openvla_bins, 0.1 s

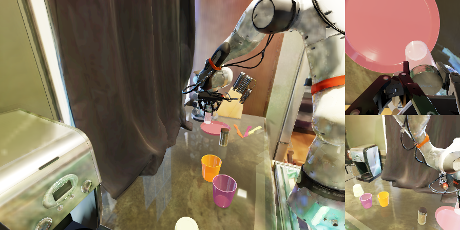R 230 -11 1072, 4 84 54, -96 -12 27, 43. Camera 502, -1 -92 -38

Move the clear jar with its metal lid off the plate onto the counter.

117 136 111 128 128 128 10
